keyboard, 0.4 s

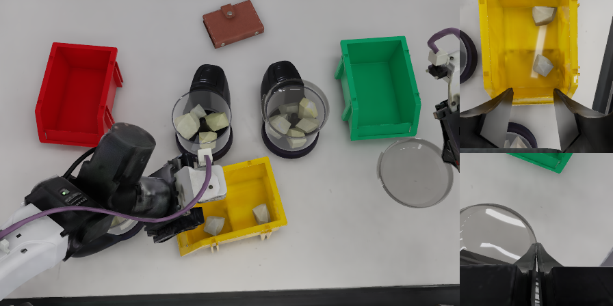R 322 701 269, -17 91 39, 91 -1 41, 3. L -64 768 203, 71 69 15, 21 0 -98, 50. Camera 868, 0 93 36, 100 0 0

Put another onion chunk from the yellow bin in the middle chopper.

R> x3
